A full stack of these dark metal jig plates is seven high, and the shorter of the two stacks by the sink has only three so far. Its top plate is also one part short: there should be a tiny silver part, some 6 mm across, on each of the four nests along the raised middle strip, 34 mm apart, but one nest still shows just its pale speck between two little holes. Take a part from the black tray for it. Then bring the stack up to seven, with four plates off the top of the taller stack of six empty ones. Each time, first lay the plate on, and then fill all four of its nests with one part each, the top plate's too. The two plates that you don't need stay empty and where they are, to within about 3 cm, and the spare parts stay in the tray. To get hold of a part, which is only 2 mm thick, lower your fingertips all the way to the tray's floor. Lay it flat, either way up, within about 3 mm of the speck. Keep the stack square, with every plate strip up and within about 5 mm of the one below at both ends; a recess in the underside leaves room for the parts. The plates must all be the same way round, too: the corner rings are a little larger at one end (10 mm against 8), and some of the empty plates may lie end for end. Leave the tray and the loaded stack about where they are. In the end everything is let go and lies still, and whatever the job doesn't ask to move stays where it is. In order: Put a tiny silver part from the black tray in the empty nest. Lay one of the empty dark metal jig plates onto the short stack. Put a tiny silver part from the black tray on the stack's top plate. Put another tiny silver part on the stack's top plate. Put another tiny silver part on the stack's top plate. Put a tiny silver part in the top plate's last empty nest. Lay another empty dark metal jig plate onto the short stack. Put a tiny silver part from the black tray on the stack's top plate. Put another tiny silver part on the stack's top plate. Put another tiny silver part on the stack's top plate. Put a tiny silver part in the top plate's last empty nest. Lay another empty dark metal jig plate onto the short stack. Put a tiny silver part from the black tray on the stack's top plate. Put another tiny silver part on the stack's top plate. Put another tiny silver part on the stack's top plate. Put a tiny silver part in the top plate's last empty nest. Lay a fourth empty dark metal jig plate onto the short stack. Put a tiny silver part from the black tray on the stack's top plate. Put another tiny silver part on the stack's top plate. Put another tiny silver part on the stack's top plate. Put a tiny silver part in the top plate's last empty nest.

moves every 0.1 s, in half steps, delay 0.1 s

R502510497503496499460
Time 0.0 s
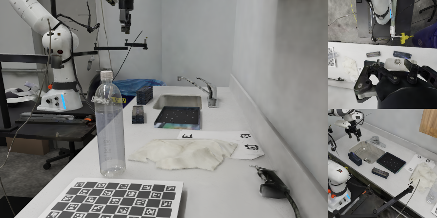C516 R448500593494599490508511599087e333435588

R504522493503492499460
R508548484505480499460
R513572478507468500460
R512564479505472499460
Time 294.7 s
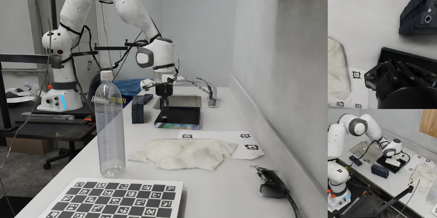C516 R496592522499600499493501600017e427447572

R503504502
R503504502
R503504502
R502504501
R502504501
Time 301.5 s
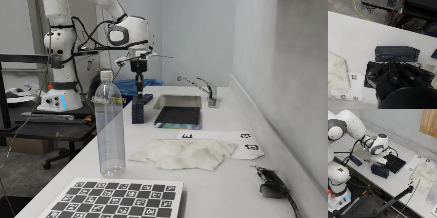C516 R469570541500600500492500600003e387427574

R490496505
R492494502
R495492501
R497492501
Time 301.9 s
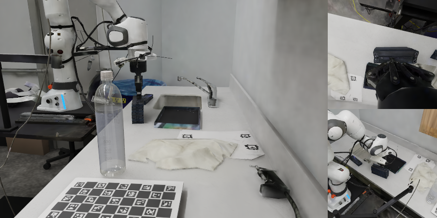C516 R468570542499600500493500600003e387427574

R499496502
hold
R500504500
R501506498
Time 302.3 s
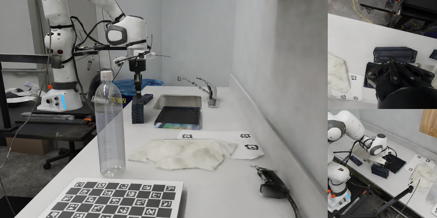C516 R468569543500600500493500600003e385426574

R501506498
R501508498
R501508498
R502508497
R504508498
R504508498
R504510498
R502510497
R502508497
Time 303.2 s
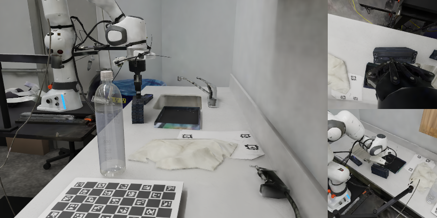C516 R467569543500600500493500600003e385427574

R504506498
R504504498
R504504498
R504502498
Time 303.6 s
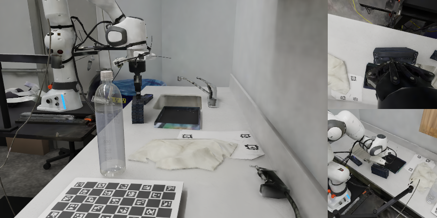C516 R467570543500600500493500600003e386427574

R503502499
R504500500
R504498500
R504498500
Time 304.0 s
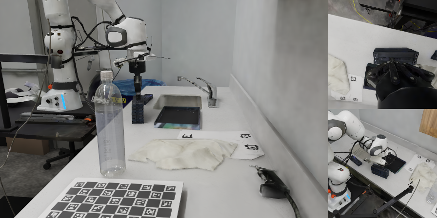C516 R467571542500600500493500600003e386427574

hold
hold
hold
hold
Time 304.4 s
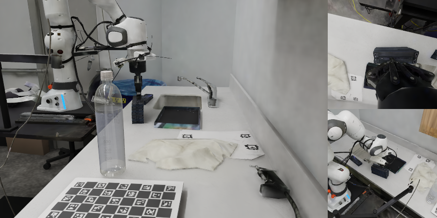C516 R468570542500600500493500600003e386427574

hold
R499500502500500500514
R499500502500500500514
R499500502500500500514
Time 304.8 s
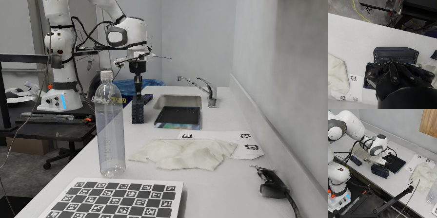C516 R468571542500600500493500600005e387427574

R499500502500500500511
hold
hold
hold
